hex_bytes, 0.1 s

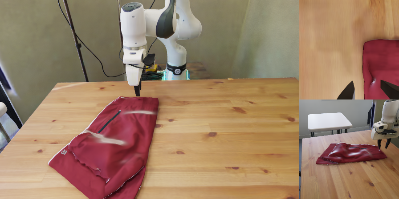R -64 449 712, 0 100 0, -9 0 -100, 50. Camera 488, -2 57 82, 100 4 0

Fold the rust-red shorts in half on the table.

800800800800800800671
